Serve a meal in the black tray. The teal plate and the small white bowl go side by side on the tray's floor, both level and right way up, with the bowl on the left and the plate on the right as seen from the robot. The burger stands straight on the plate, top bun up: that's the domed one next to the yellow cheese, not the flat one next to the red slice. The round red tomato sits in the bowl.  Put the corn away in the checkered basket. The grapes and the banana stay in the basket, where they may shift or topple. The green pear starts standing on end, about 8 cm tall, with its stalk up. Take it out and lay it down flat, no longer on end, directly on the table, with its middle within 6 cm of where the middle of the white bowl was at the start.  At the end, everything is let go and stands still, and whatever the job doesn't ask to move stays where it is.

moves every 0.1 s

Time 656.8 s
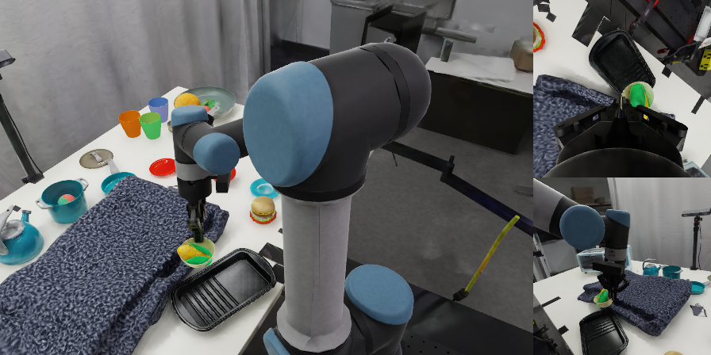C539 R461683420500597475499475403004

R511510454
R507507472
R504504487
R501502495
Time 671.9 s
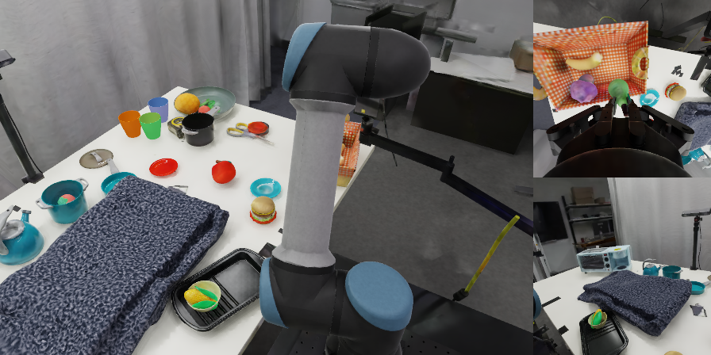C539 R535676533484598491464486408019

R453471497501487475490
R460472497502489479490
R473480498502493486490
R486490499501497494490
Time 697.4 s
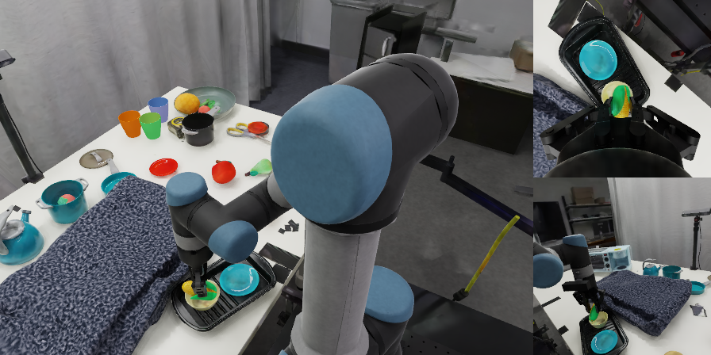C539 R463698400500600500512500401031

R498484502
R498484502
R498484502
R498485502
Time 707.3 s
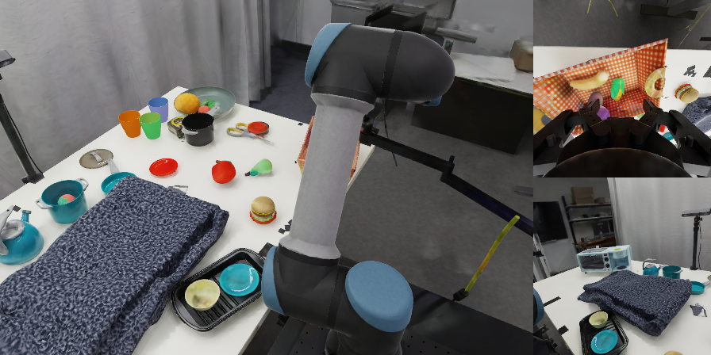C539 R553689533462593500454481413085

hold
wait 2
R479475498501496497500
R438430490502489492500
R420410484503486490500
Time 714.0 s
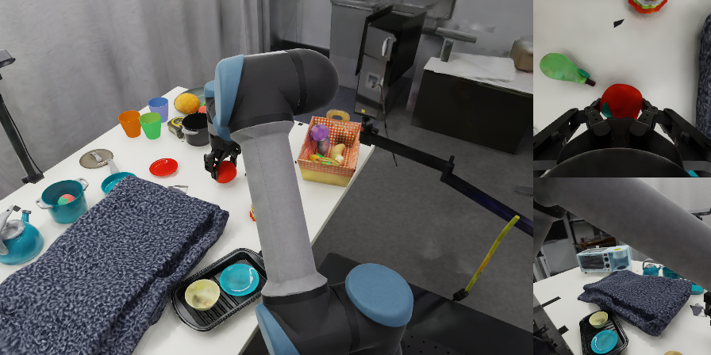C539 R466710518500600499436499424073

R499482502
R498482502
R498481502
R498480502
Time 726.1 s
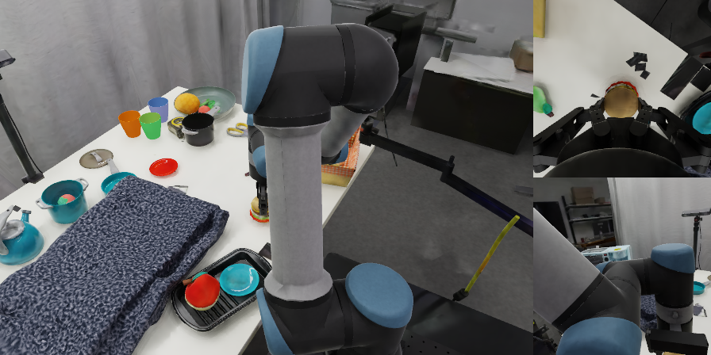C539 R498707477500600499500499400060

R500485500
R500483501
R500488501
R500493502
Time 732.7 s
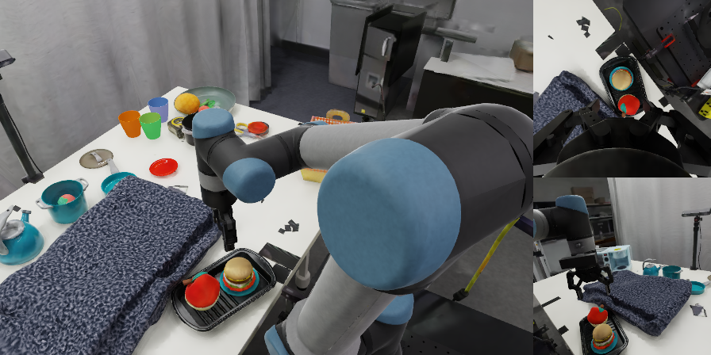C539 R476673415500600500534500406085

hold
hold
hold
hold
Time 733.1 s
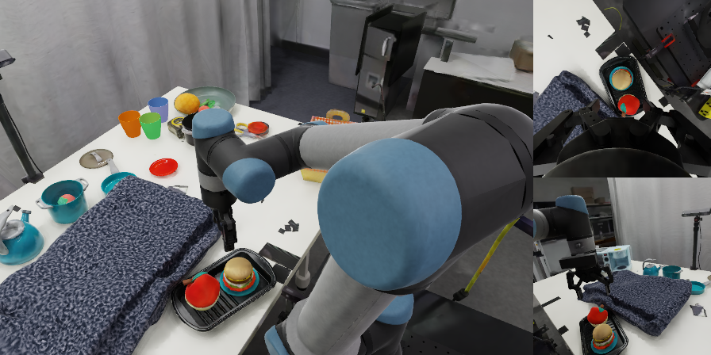C539 R476673415500600500534500406085

hold
hold
hold
hold
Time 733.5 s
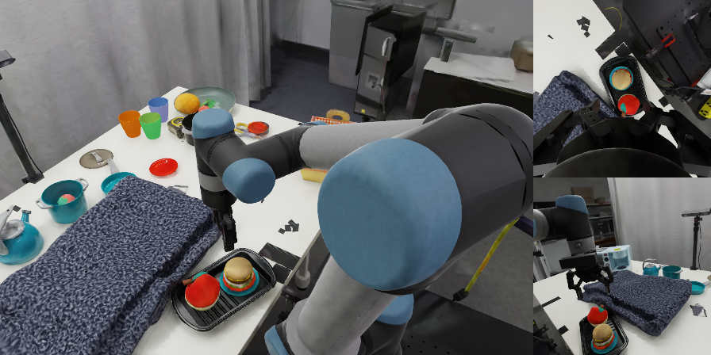C539 R476673415500600500534500406085

hold
hold
hold
hold
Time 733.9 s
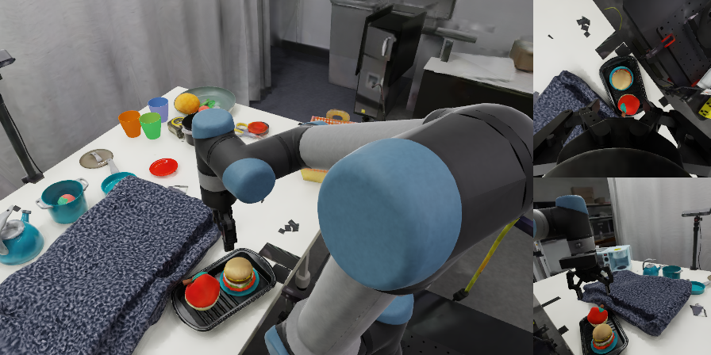C539 R476673415500600500534500406085

done
